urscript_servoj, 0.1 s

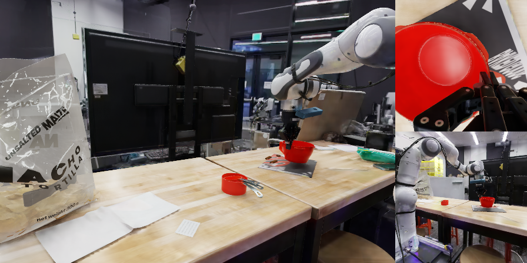R joints -24 13 -7 -101 -3 117 -25, 540 -332 103, -1 -9 -100, 7 99 -9, 4. Camera -7 616 330, 78 -60 -17, -60 -80 4
servoj([-0.4175, 0.2274, -0.1152, -1.7709, -0.0568, 2.0389, -0.4370])
rq_move(244)

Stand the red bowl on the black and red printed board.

servoj([-0.4285, 0.2884, -0.1177, -1.7161, -0.0483, 2.0451, -0.4625])
rq_move(255)
